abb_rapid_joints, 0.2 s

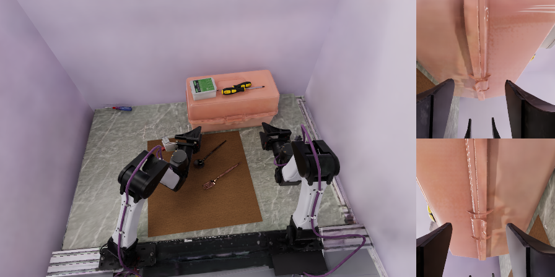R joints -2 118 29 86 -4 90, 451 -274 115, 100 3 -4, -4 0 -100, 61. L joints -35 130 51 80 -22 -89, 459 20 117, 97 -22 3, -3 0 100, 58. Camera -117 5 946, 55 -3 -84, -8 -100 -2
T_ROB_R: MoveAbsJ [-1.9,117.8,29.1,86.3,-4.2,89.7], vmax, fine, tool0;
T_ROB_R: g_MoveTo 61.5;
T_ROB_L: MoveAbsJ [-35.0,129.7,51.0,80.0,-22.3,-88.9], vmax, fine, tool0;
T_ROB_L: g_MoveTo 58.0;

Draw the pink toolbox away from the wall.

T_ROB_R: g_MoveTo 60.8;
T_ROB_L: MoveAbsJ [-35.4,130.1,52.0,78.6,-23.2,-89.8], vmax, fine, tool0;
T_ROB_L: g_MoveTo 58.4;
